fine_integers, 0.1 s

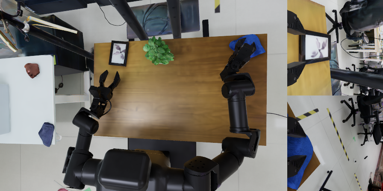R 596 -518 44, 70 -45 -55, -54 -84 0, 41. L 443 233 81, 86 -12 -50, -13 -99 0, 61. Camera 310 -182 1126, 0 21 -98, 1 -98 -21
59573,-51831,4360,24554,-7136,13150,4094,44345,23338,8079,26569,-1734,15317,6086

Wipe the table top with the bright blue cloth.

59323,-45909,3978,25137,-6362,13246,4032,44366,23333,8100,26569,-1720,15303,6002
